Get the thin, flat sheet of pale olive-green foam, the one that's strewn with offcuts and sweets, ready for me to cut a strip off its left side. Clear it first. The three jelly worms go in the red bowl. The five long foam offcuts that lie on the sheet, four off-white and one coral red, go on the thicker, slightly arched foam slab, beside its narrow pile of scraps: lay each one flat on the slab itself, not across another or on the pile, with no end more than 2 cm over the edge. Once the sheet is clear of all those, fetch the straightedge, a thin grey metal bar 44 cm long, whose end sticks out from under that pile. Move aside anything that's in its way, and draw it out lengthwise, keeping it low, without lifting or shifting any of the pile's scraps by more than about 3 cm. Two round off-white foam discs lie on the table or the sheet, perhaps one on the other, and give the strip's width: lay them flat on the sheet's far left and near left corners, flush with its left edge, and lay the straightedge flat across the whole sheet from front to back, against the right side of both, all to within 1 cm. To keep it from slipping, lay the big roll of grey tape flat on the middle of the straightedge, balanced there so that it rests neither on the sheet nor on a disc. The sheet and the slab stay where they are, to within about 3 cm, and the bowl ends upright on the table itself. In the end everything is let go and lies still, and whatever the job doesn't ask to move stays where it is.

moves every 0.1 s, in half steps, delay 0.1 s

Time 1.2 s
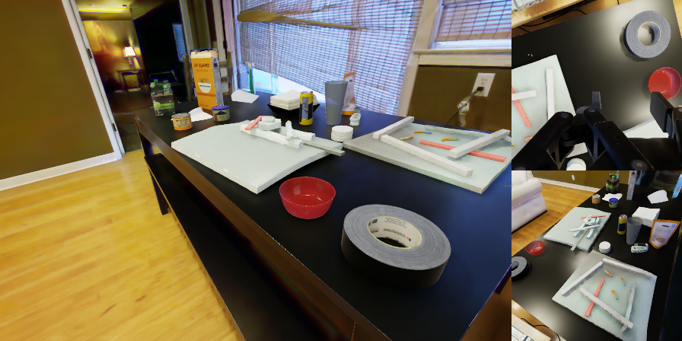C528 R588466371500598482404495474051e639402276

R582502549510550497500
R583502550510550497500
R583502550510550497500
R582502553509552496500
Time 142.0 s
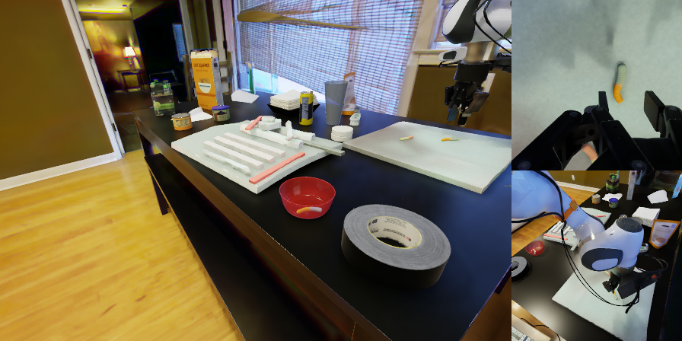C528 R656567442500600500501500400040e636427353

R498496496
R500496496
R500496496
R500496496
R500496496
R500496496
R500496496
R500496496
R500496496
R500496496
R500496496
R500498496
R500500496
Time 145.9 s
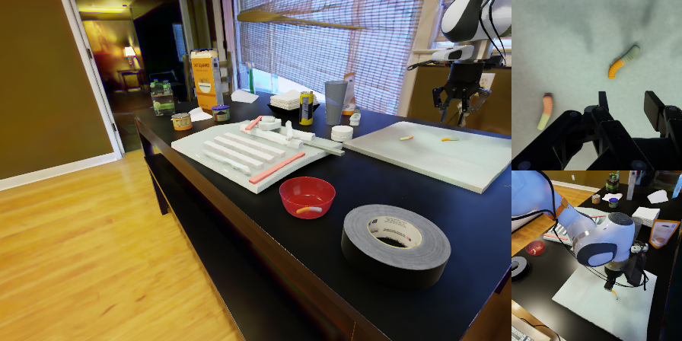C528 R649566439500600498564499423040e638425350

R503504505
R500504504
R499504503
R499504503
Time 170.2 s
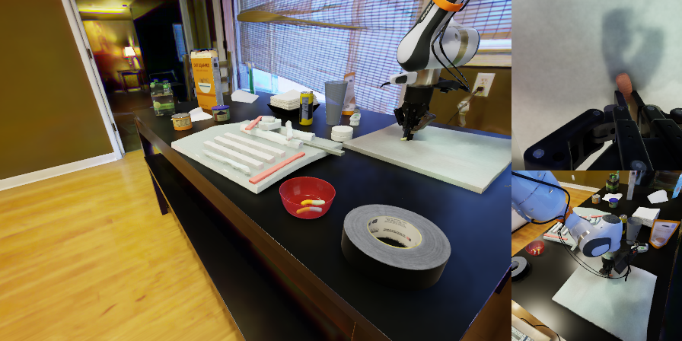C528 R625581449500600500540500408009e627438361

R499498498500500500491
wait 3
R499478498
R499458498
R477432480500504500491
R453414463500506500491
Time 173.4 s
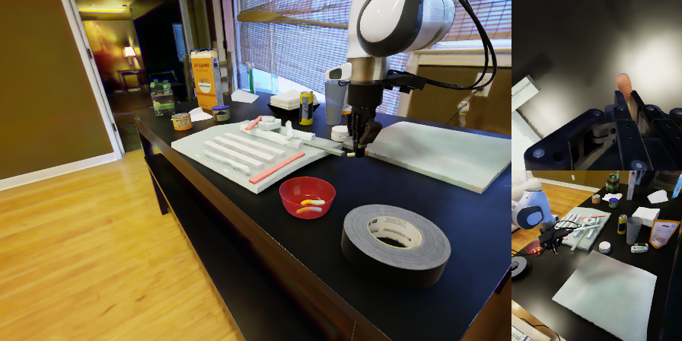C528 R560568391502600496509496401008e602415333

R417494458507510505491
R417494458507510505491
R417494458507512505491
R415494459507512505491
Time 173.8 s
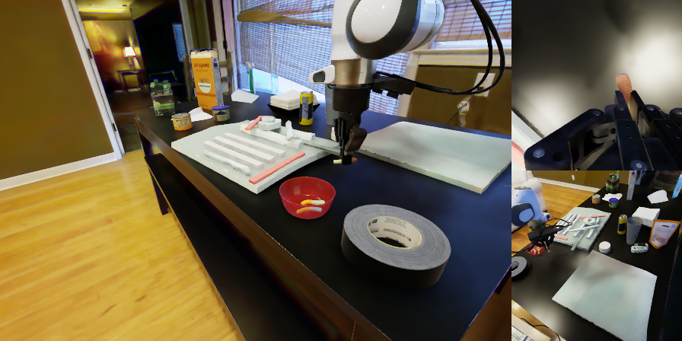C528 R548568382502600497504497400008e598414330

R413496458507512505491
R413498458507510505491
R411504459507510505491
R410508462505510506491
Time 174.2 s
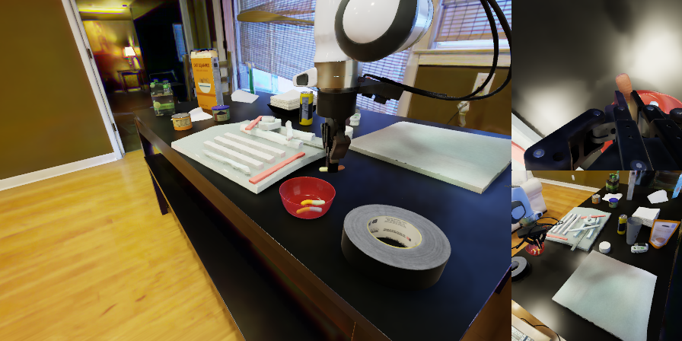C528 R538568372503600497499497400008e594414326

R429510482505508506491
R437526493504506504491
R445540502504506504491
R447550506504504504491
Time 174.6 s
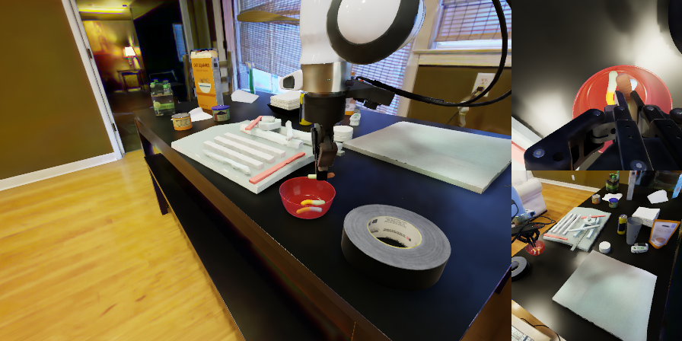C528 R531568365503600498495498400008e590415324

R448552508504504504491
R452548511505504506491
R454540516505502506491
R461530519505502506491
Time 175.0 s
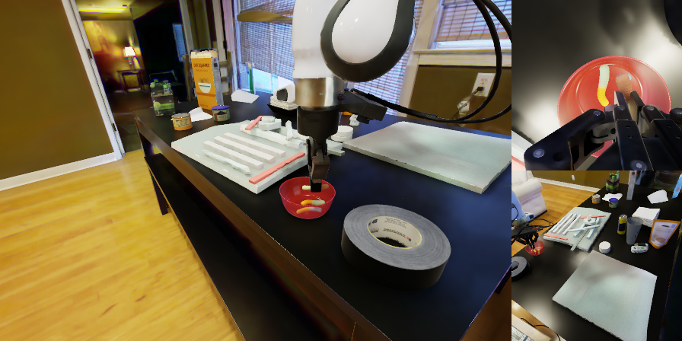C528 R527573362503600498493498400008e587418325

R467528523504500504491
R470528526504500504491
R470530526504500504491
R472534525505500506491
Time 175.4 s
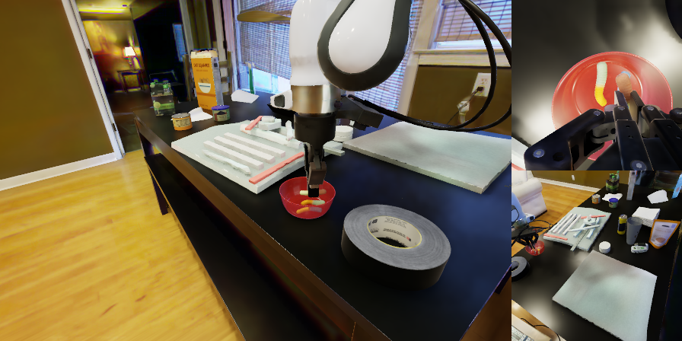C528 R526576361503600497493497400008e585419326

R472532525505500506491
R472526525505500506491
R472520525504500504491
R472516525504500504516
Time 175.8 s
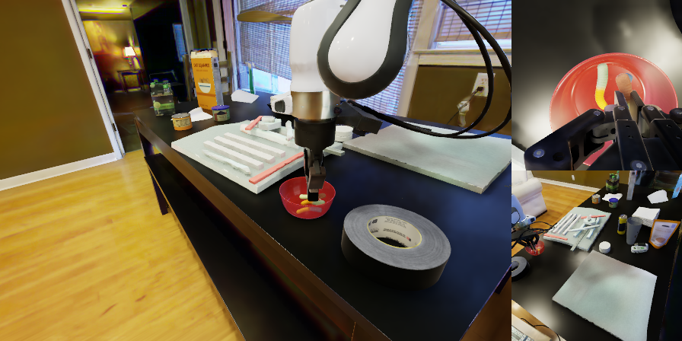C528 R526578361502600497492497400008e583421327

R472514525504500504516
R477514520504500504516
R487512513504500503507
R494508505
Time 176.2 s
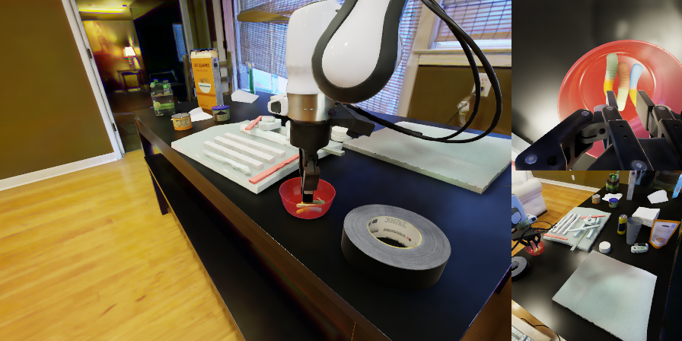C528 R523579364500600499493499400025e582423328

hold
hold
R502494499
R502494499
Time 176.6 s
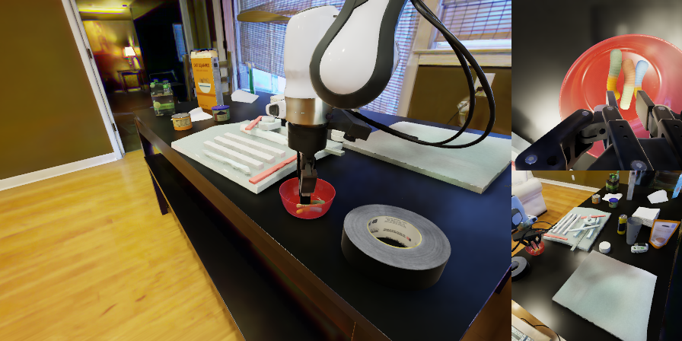C528 R522580365500600500493500400024e581424329

R504494498
R504494498
R504494498
R504494498
R504496498
R504496498
R504496498
R504496498
R504496498
R505498497
R505498497
R504500498
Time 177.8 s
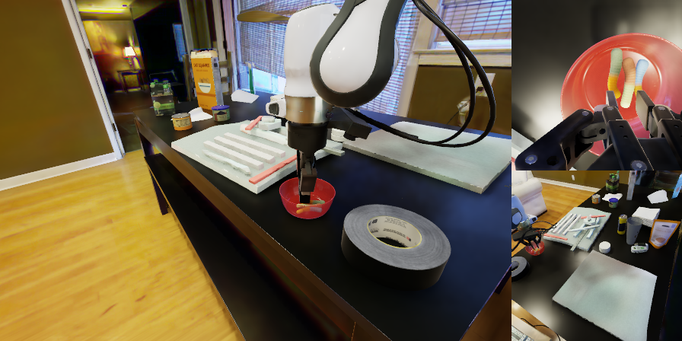C528 R522580365500600500492500400024e581423329

hold
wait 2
R500480500
R500460500
R506420513500504500500
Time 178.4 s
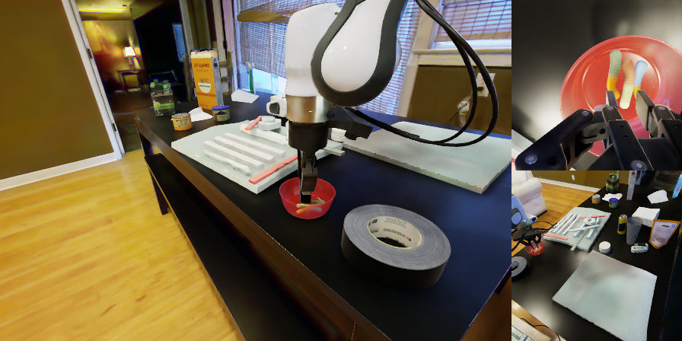C528 R523579365500600500492500400024e582422328

R516388523499508498500
R530392543496516497540
R541410556496522497540
R546434562495526498540
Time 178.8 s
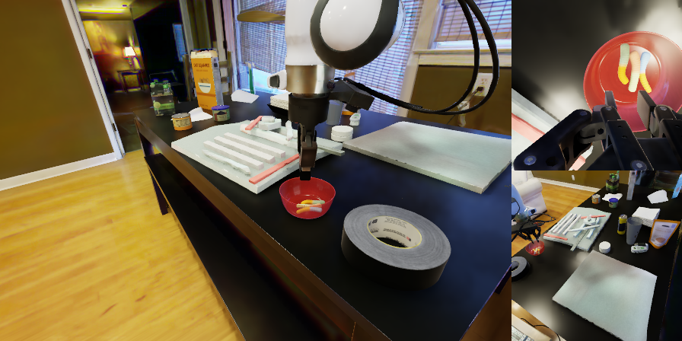C528 R524566370500600502488502401032e588416325

R548462566495528498540
R545480569494530501540
R540490572494530501532
R536496578494530501523
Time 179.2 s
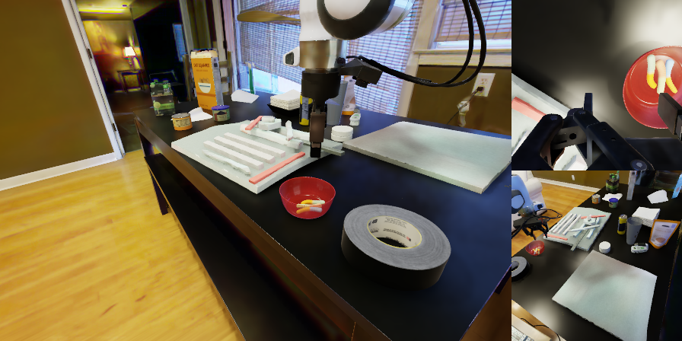C528 R532559381500600502475502403070e594413324

R532498582495530498514
R528502584495530498500
R525508586494530501500
R524514589494530501500
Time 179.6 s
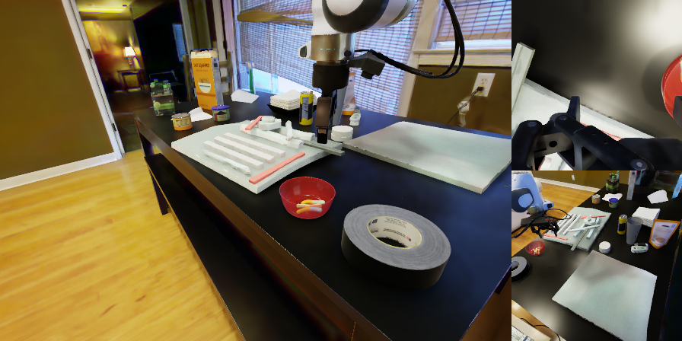C528 R540556393500600503461503408088e597413327

R525518590494530501500
R525520592493532499500
R524520593494532501500
R524520593494530501500
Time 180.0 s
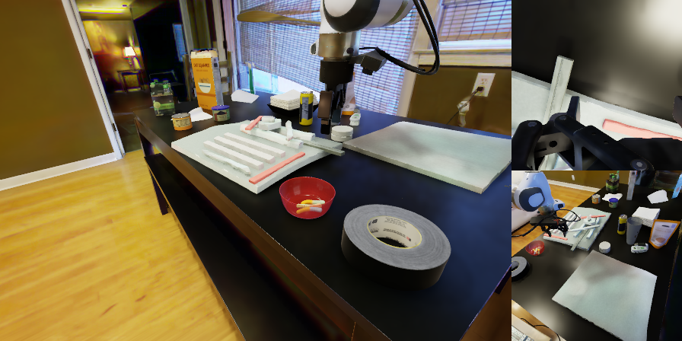C528 R547556406500600503447503415088e597415331

R524520593494530501500
R525520595492530502500
R523522596492530502500
R523522596494530501500
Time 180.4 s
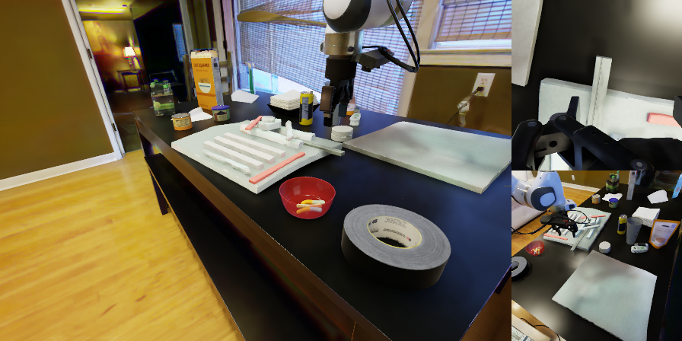C528 R553556419501600503434502424088e598418336

R523524596494530501500
R522524594494530501500
R523524596492530502500
R524524598493530504500
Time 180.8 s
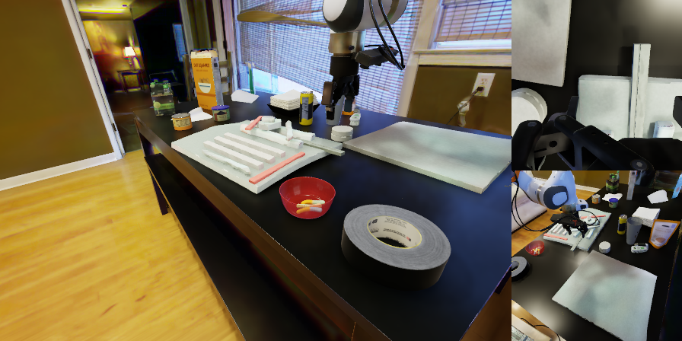C528 R560555432501600502424503435088e598423342

R524526598495530503500
R524528598495530503500
R523530596495530503500
R521530597493530504500
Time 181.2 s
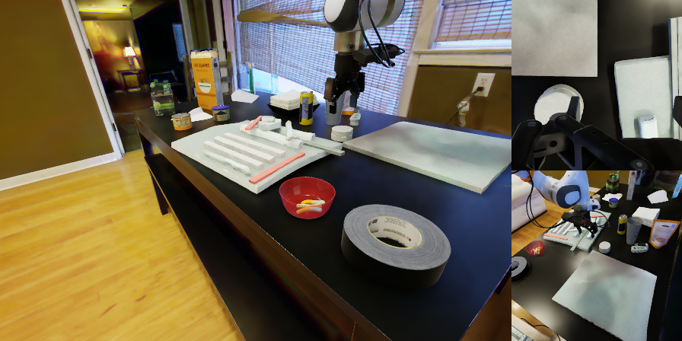C528 R567555445501600503415503448088e598428348

R521534597493530504500
R519538593493528504500
R509538572495520503500
R503542561495516503500
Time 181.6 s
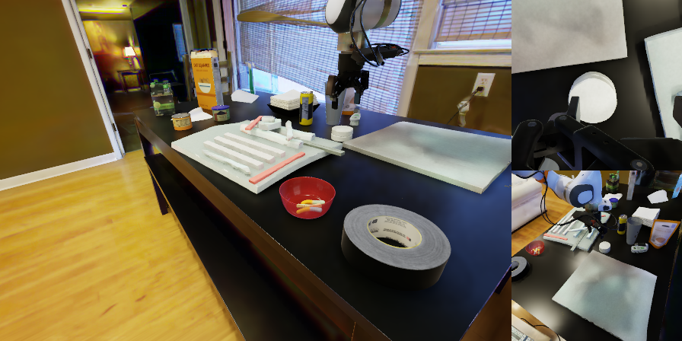C528 R573556458502600502408502462088e599435354

R499542552495514503500
R493538539494510505500
R494540534494508505500
R495542531494508505500
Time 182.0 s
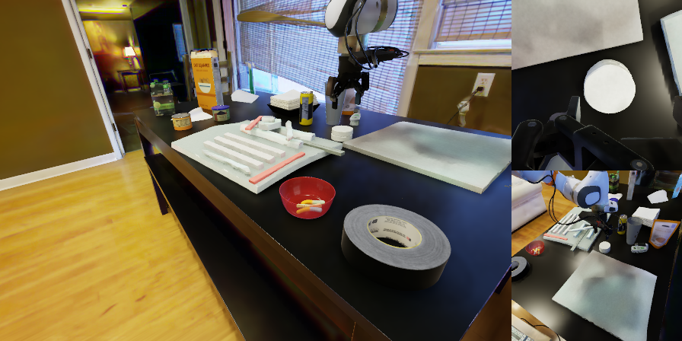C528 R575557465502600502405503468088e599441358

R496542529494508505500
R494540523494506505500
R491540518496504504500
R488542512495504503500
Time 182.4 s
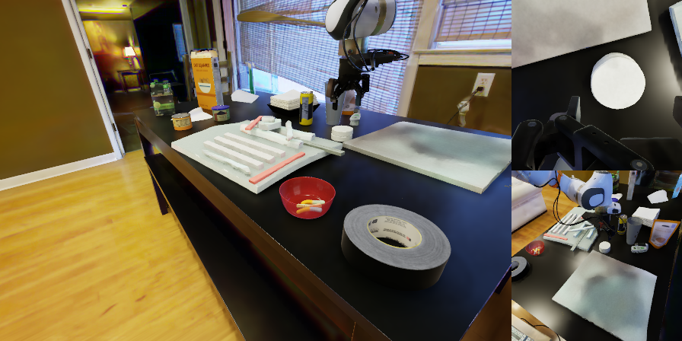C528 R577559468502600502404502471088e599444360

R487544511493502504500
R487546511494502505500
R489544510494502505500
R490540507496502504500
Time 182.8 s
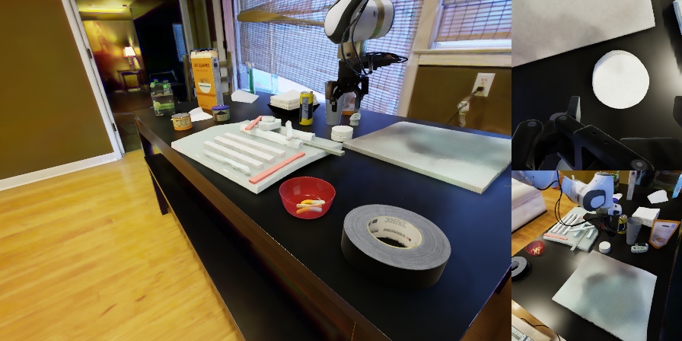C528 R577562469502600502404503473088e599447361

R489534505496502504500
R487530504496500504500
R487528504496500504500
R487528504496500504500
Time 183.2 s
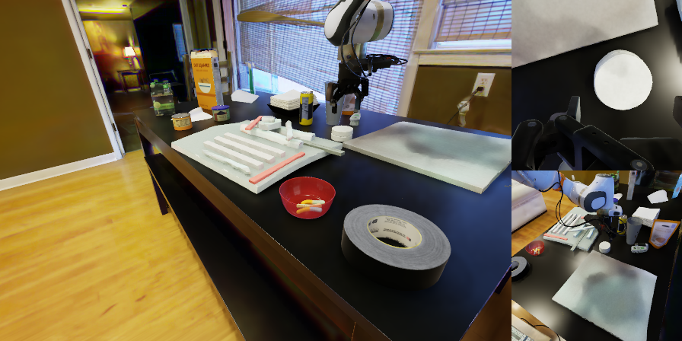C528 R577563470502600502404503473088e599448362

R488528504496500504500
R490526503496500504500
R493518504
R495508503
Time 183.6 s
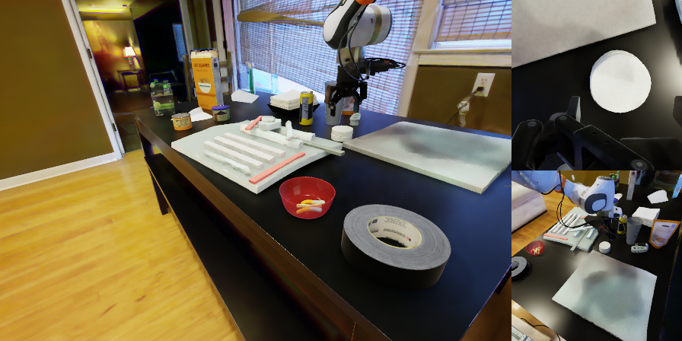C528 R576566470501600500403501474088e599451363

hold
R497494499
R499494498
R500496496
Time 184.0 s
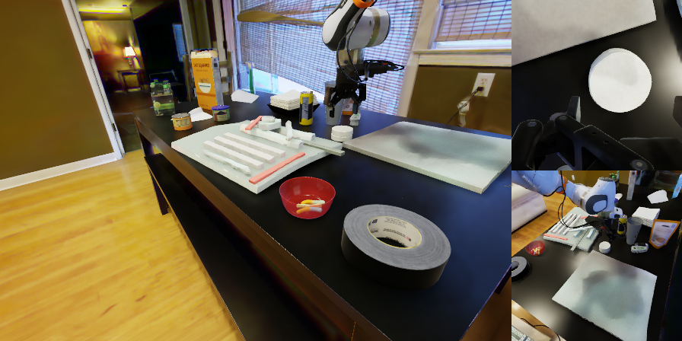C528 R576567471501600500403501474088e599453364

R500498496
R499498494
R500498496
R500498496
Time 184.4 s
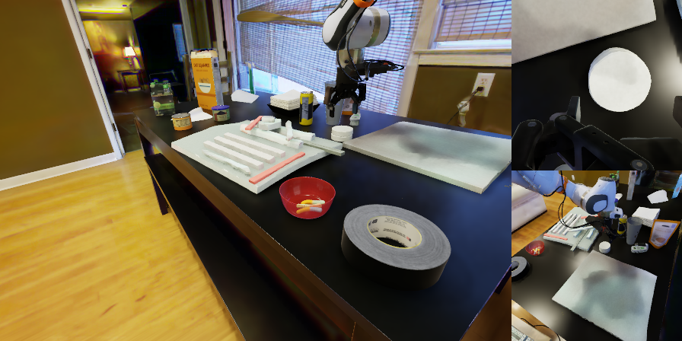C528 R576567471500600500404500474088e599452364

R502498495
R502498495
R502498495
R502498495
R502498495
R502498495
R501496497
R499496498
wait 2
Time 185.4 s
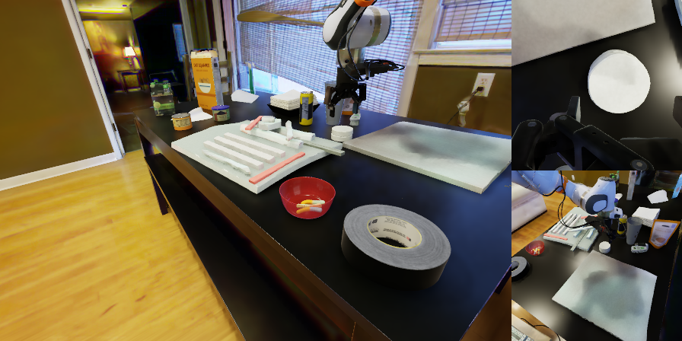C528 R576566470500600499404500474088e599452363

hold
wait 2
R500522504
R498540505
R499540507
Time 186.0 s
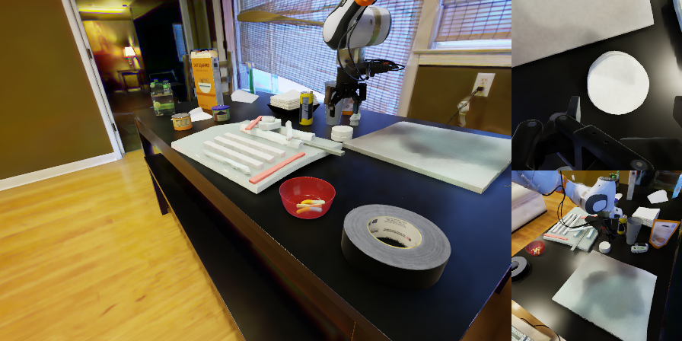C528 R576567469500600499404500474088e599452363

R499550512
R498554514
R499554516
R498552519
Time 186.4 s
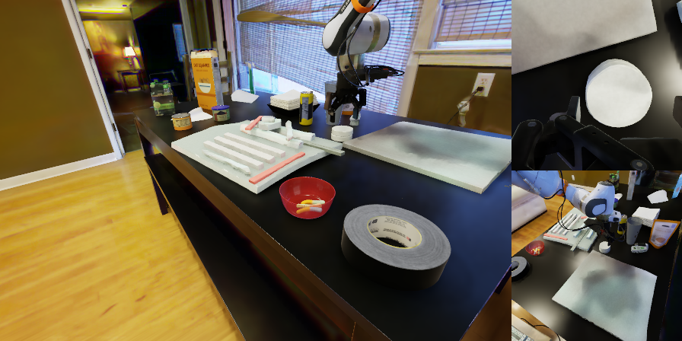C528 R576572468500600498404500473088e599454364

R497540521
R497534521
R495530522
R495532522
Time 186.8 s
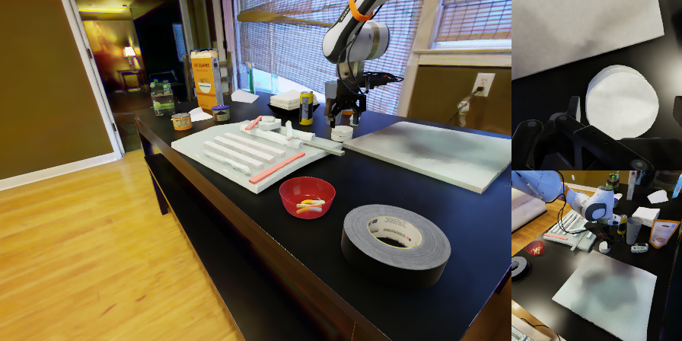C528 R576576467501600498404500473088e599456365

R495534522
R495536522
R496532524
R495526525
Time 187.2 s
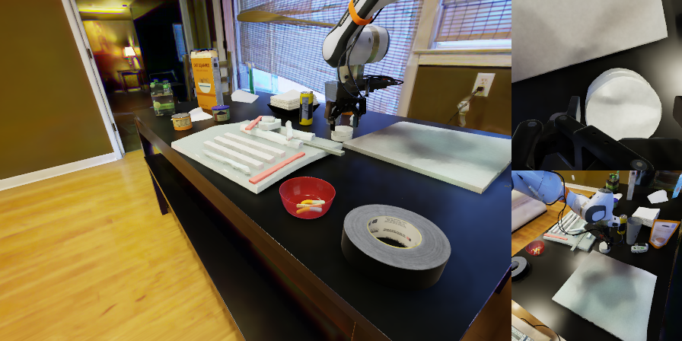C528 R576578467501600498404500473088e598457365

R495520525
R494516528
R494516528
R495514525
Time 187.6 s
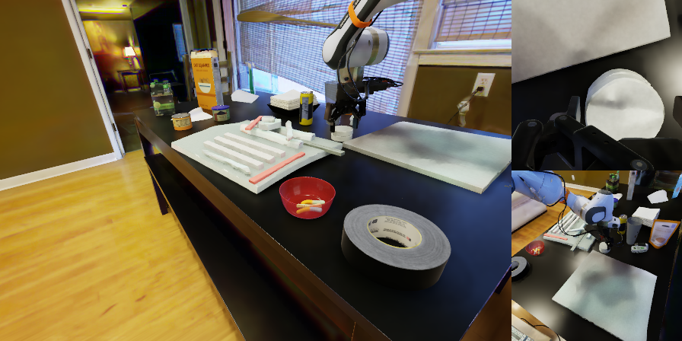C528 R576580467501600498404500474088e598458365

R495510518
R497504513
R496498506
R498496501
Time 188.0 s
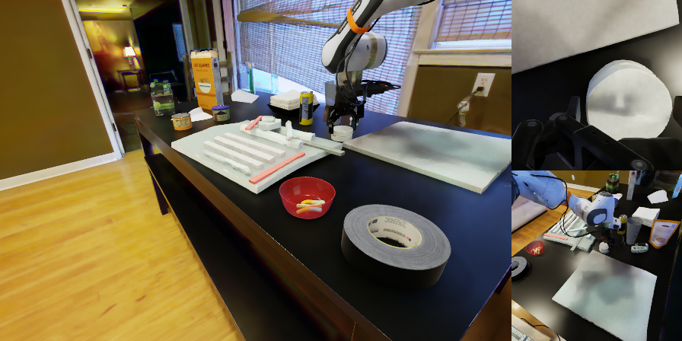C528 R576582470500600500404500474088e599461366

R499496498
R500496496
R502498495
R502498495
R502498495
R502498495
R502498495
R502498495
R502498495
R502498495
R502498495
R502498495
R502498495
R502496495
R500496496
R501496497
R499496498
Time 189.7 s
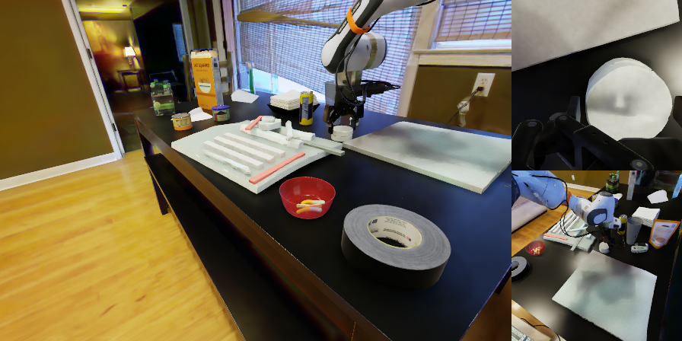C528 R576582470500600500404500474088e599462366

R499496498
R499498498500500500460
R499498498500500500460
R499500498499500498460
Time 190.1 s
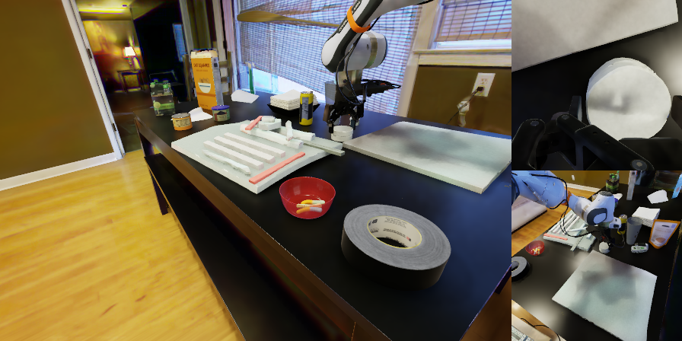C528 R576581470500600500404500474080e599461366

R499500498500500500460
R499500498499500498460
R499502498499500498460
R500502500499500498460
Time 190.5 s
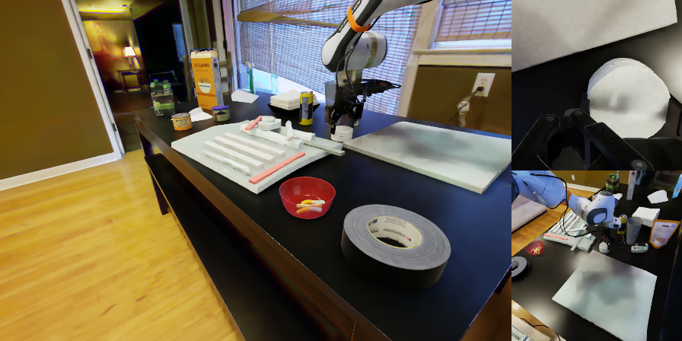C528 R576581470500600500404500474069e599461366

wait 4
R503480501
R501460502
R519436475
R534418447
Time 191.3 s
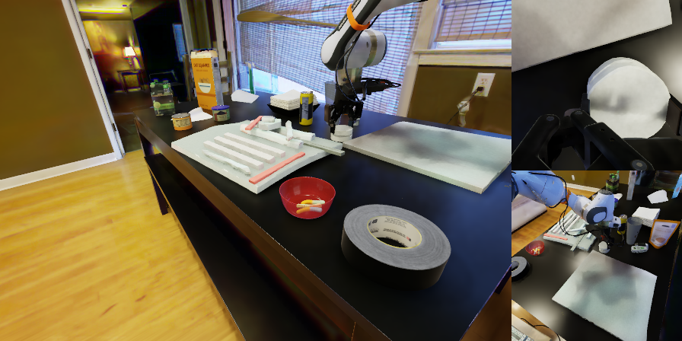C528 R575579470500600499404500473069e599459366

R550430422
R558448405
R559466402
R560482399
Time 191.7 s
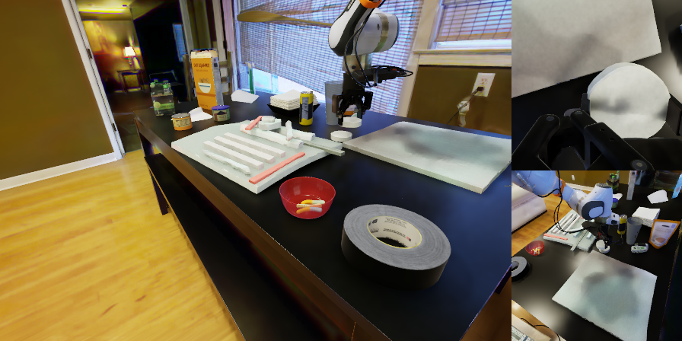C528 R581570461500600497403499475069e600446361

R559488402506498499490
R558488405507498501490
R557486407507498501490
R556484410507498501490
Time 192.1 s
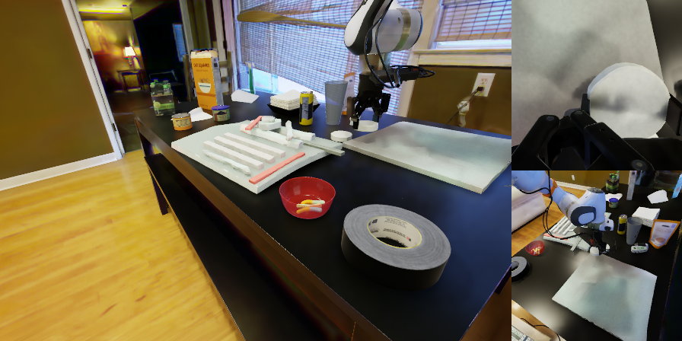C528 R589570447501600496403500475069e602435355

R553482413507498501490
R552482416509498500490
R550482417510498502490
R551482419510498502490
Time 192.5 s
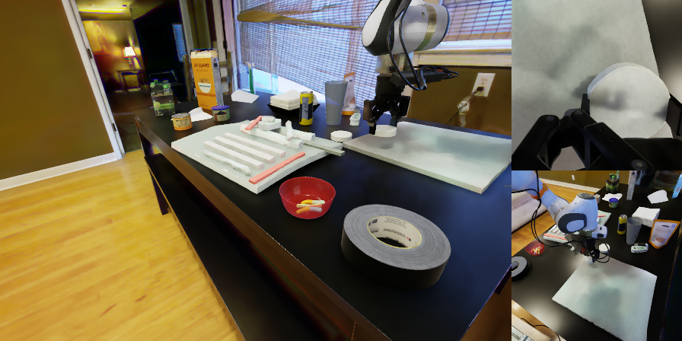C528 R596571433501600495403500475069e605426349

R552482421510498502490
R551480423510500502490
R552480425510500502490
R551478428510500502490
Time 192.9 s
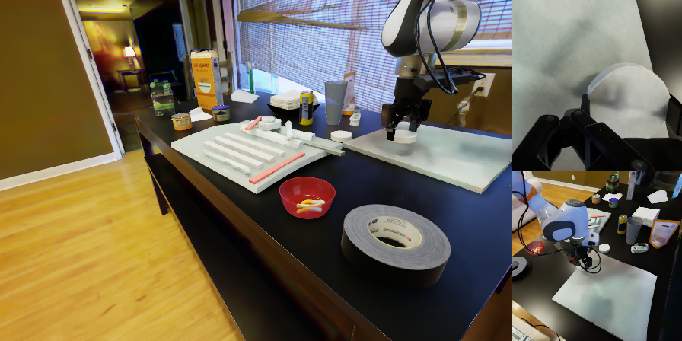C528 R604571419502600495403500475069e608420343

R551478428511500504490
R552478430511500504490
R553478431511500504490
R553480431511500504490
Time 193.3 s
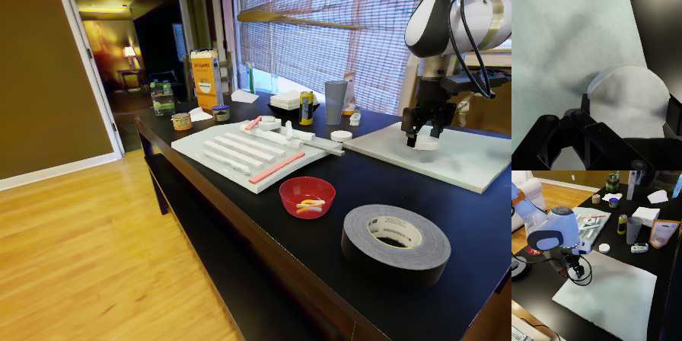C528 R611571406502600495403500475069e612415338

R552480434511500504490
R550484435510500502490
R551488437510500502490
R548492443512500501490
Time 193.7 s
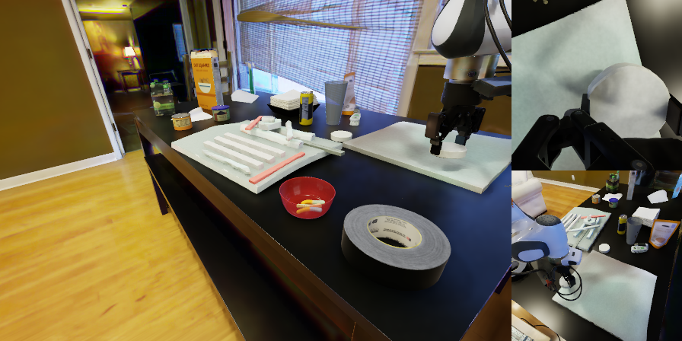C528 R618571392501600495403500475069e616411333

R537490466513500503490
R528502484513500503490
R518510500513500503490
R515518508512500501490
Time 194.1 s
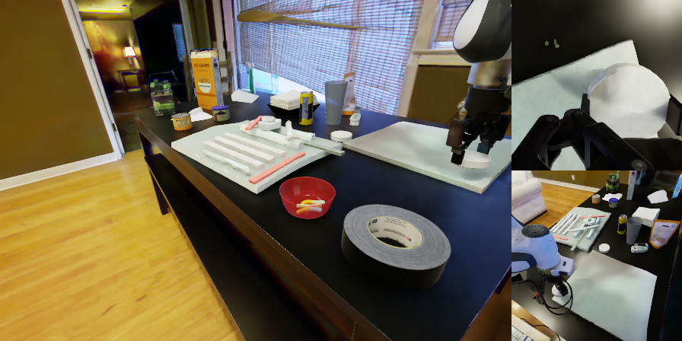C528 R623573382500600495403499475069e619410331

R515522513511500499490
R517524516511500499490
R516524519508500498490
R515522522508500498490
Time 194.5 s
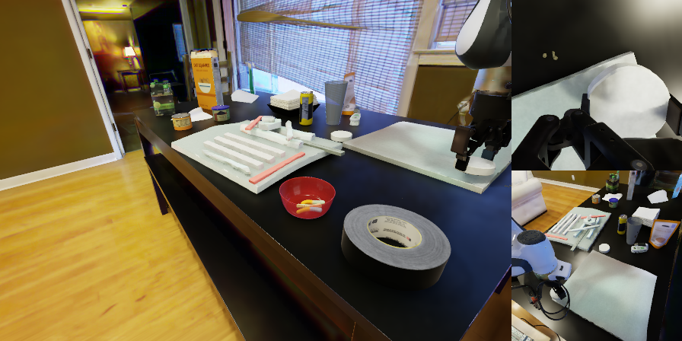C528 R624576379499600496403498475069e620411333

R514520524510500497490
R511520528511500499490
R510520529511500499490
R511516530508500498490
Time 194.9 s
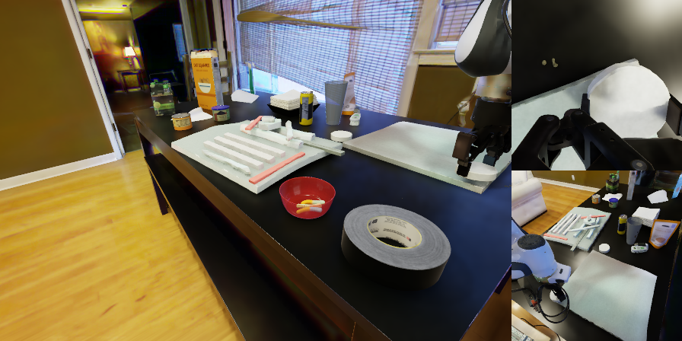C528 R625579378500600496403499475069e621412336

R509510531508500498490
R506504535508500498490
R508502538510500497490
R506502539511500499490
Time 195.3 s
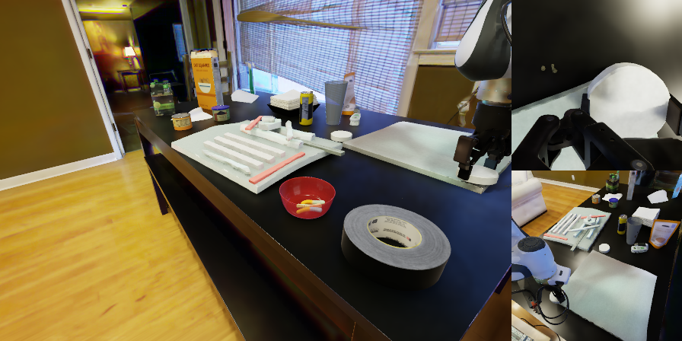C528 R625580377500600495403498475069e621413338

R506502539511500499490
R504502531506500499490
R505504520
R504502512
